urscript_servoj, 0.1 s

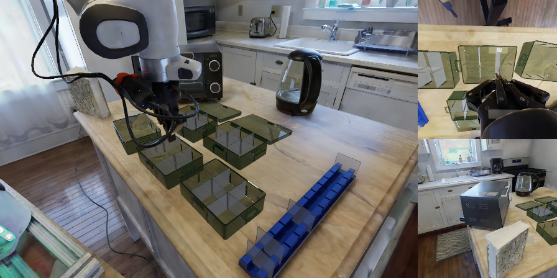R joints -45 -2 16 -151 7 149 -16, 377 -203 73, 3 4 -100, 31 95 5, 2. Camera 9 -560 384, 71 45 -54, 52 -85 -4
servoj([-0.7929, -0.0292, 0.2842, -2.6345, 0.1209, 2.5957, -0.2828])
rq_move(249)

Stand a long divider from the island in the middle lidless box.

servoj([-0.7934, -0.0219, 0.2846, -2.6348, 0.1180, 2.6025, -0.2805])
rq_move(255)
